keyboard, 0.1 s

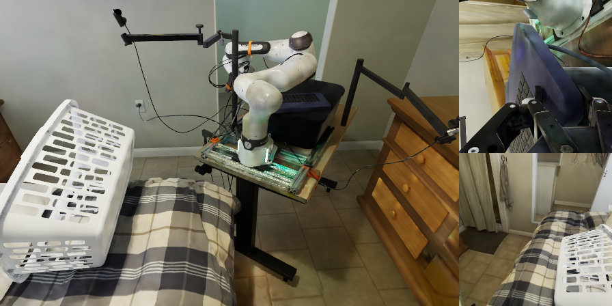R 152 624 1339, 49 41 -77, -22 91 34, 41. Camera 900, 0 59 81, 100 0 0

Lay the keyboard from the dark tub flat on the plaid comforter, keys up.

> d1 r6 x40
